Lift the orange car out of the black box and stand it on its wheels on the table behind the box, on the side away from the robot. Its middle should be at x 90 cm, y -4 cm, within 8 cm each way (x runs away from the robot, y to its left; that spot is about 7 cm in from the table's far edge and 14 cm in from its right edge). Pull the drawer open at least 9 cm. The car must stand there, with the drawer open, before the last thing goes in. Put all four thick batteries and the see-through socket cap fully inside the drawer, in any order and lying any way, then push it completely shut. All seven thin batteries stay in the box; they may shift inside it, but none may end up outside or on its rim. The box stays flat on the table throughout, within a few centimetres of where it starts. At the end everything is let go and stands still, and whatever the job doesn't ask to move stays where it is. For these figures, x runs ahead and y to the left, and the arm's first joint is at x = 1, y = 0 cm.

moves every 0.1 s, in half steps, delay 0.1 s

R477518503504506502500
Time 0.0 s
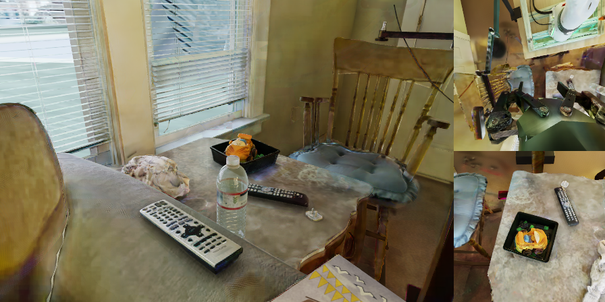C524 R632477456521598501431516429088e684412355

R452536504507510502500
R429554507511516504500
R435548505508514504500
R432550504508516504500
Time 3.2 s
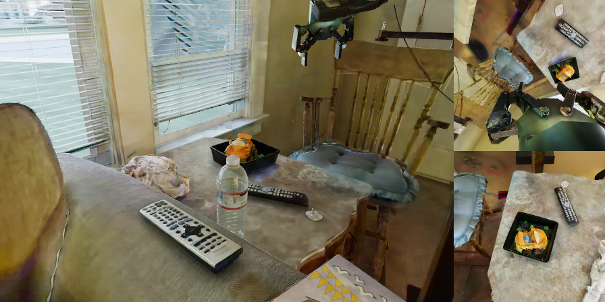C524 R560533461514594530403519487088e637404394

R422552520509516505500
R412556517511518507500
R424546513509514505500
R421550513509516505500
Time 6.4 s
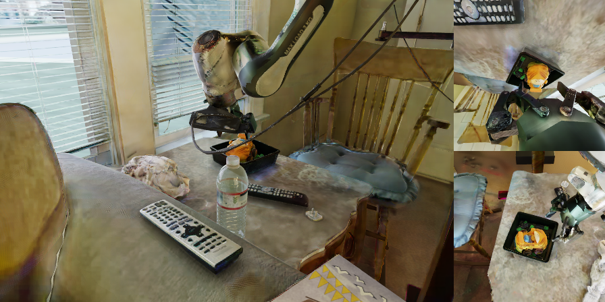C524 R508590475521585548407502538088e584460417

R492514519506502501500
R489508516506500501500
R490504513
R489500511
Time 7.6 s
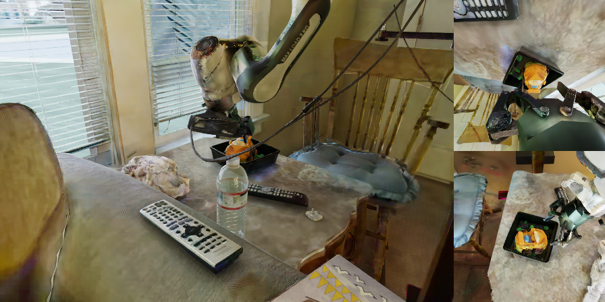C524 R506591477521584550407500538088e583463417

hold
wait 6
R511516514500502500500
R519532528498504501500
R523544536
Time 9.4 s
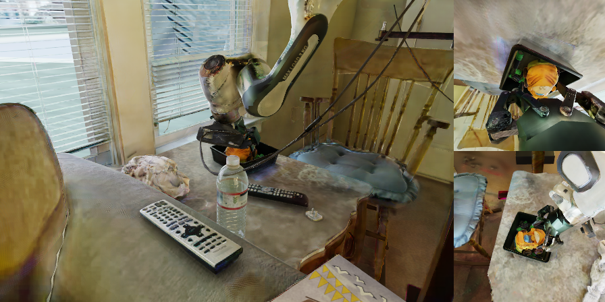C524 R513602485524583550409501541088e583471420

R493518511
R491514507
R491510505497496502500
R491510505497496502460
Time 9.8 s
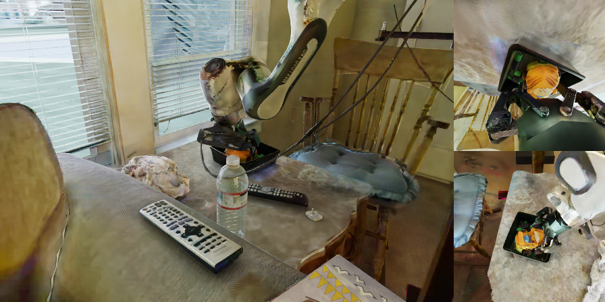C524 R513604486524584550409501542088e583473421

R492508503497496502460
R492508503497496502460
R495508504497496502460
R498504501497496502460
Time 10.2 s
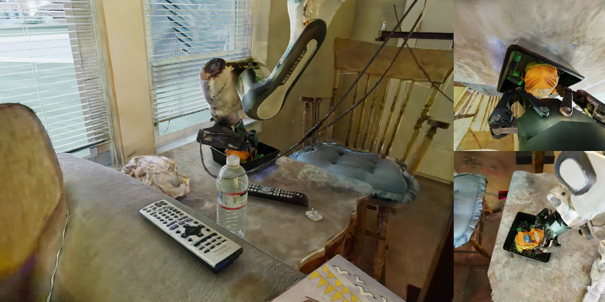C524 R512604486523584550409500541077e583473421

R500498500497498502460
R505488494
R510478490
R515456486
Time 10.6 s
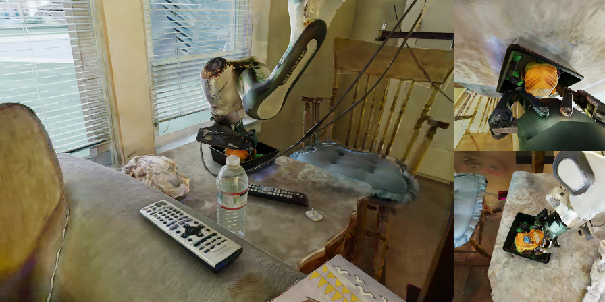C524 R511604487521584550409499541077e583473421

R519434483
R521400484
R522372486
R523392484
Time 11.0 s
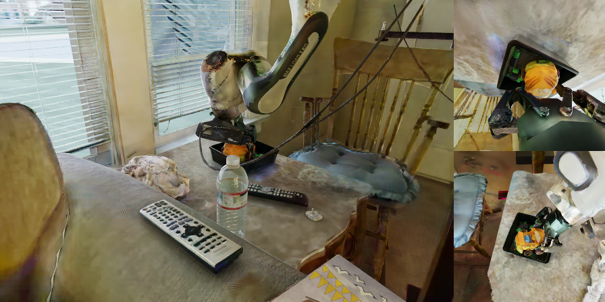C524 R510597487520584550408498540077e584468421

R530422480
R536456477495502494490
R536478475495504494490
R533486477495504494490
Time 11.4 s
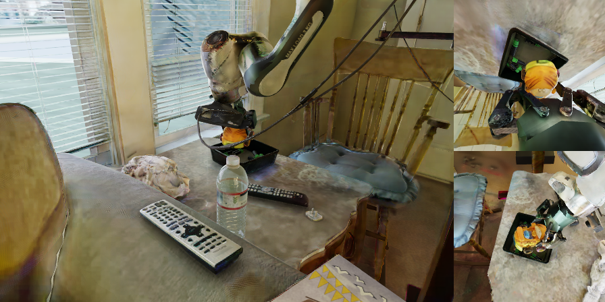C524 R510589487519584551408497539077e585461420

R528484481496504495490
R522482483496504495490
R517482487
R511488489
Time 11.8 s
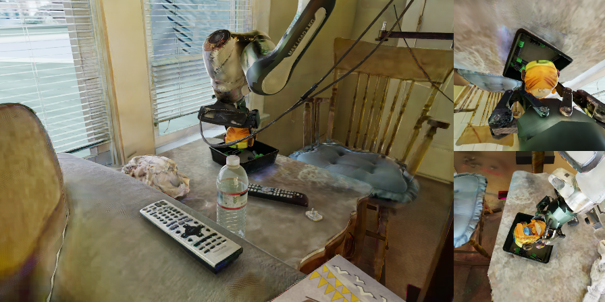C524 R513587485521584549408499540077e586458420

R506496495
R503504498
R500508503
R498508504
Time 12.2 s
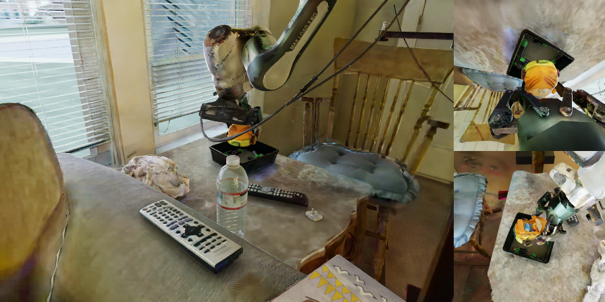C524 R514586484522585549409501540077e586456419

R495506504
R494504502
R494504502
R494504502
R494504502
R494504502
R481506517500484500490
R466506531498468501490
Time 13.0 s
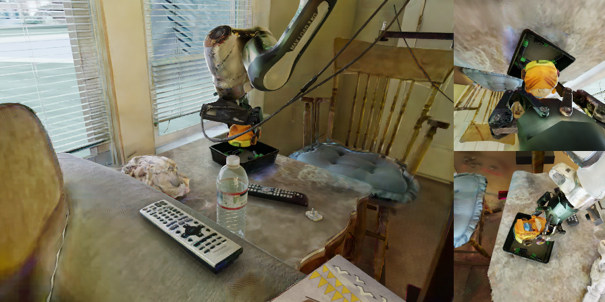C524 R514586484522585548408501539077e587456420

R454506545498454501490
R450506556500448503490
R450506559500446503490
R448506558500446503490
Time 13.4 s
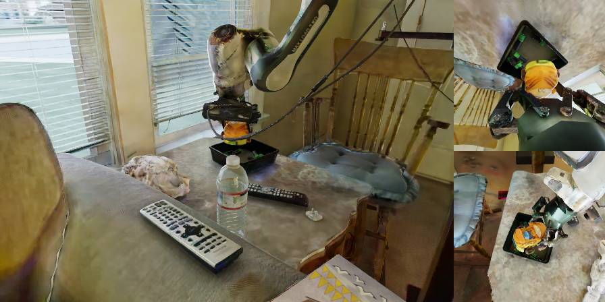C524 R509587489512586550402502520077e587457422

R447506556501444502490
R446506552501444502490
R445506550500444503490
R444506548498444501490
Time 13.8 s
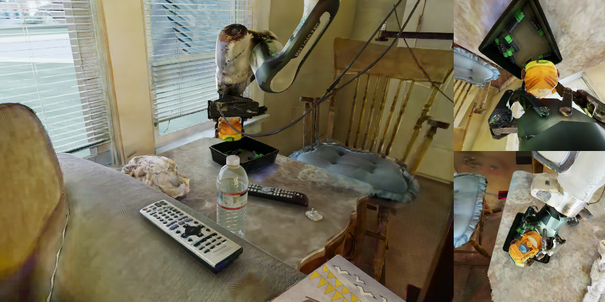C524 R503587497498587550400502494077e589460427

R441508548498444501490
R440508549500444503490
R440508549500444503490
R440510546500444503490
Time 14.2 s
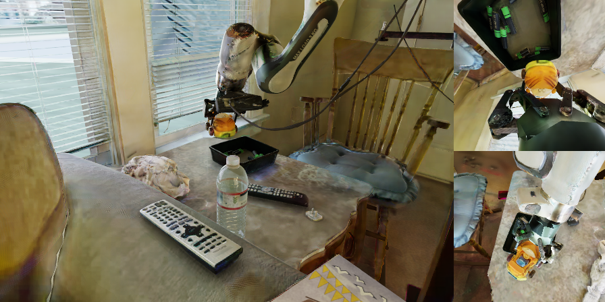C524 R495587505484588545407502464077e593467434

R443514544498444504490
R443518541499444506490
R447540536499454506490
R452558532499464506490
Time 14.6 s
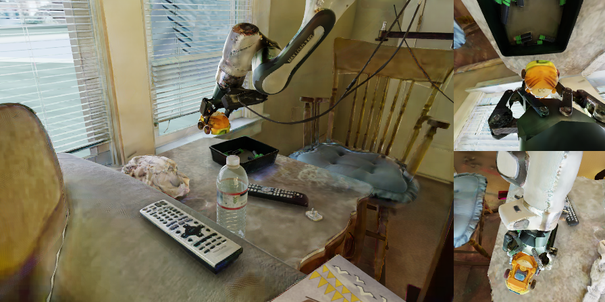C524 R490588512474589538420502440077e597477440

R459584519501478507490
R466600508501488507490
R471582502502494506490
R473560501504496505490
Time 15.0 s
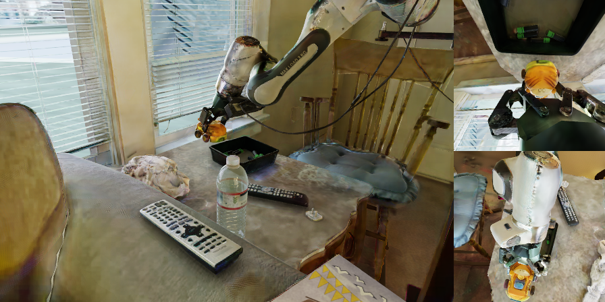C524 R488598514470589534425500434077e598489441

R473538501506496505490
R473522501506498505490
R475516497505498504490
R476512496
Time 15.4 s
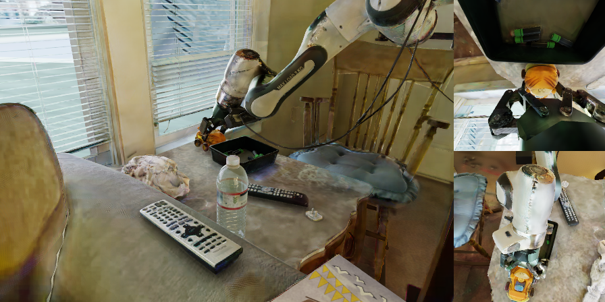C524 R487605515469589534425500433077e598500439

R479510493
R482508493
R484504492
R485504491503498500514
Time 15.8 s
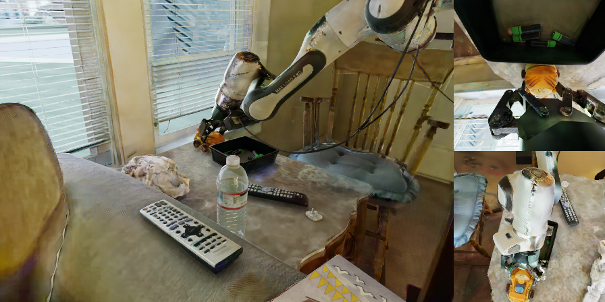C524 R486606515468588535426499433077e597502438

R487504490503498500511
R486504488503498500511
R489504489502498499506
R496494488
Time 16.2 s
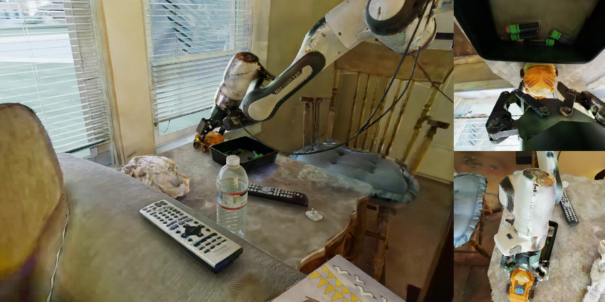C524 R485606514468588535426499433088e597503437

R507484489
R514474489e493426513
R519464488e493406518
R528440484
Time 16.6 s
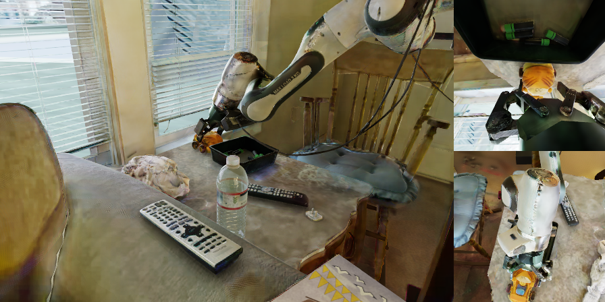C524 R483605513467587535427500432088e596500437

R537420479
R547400476
R559390472498504497500
R562416475496504495500
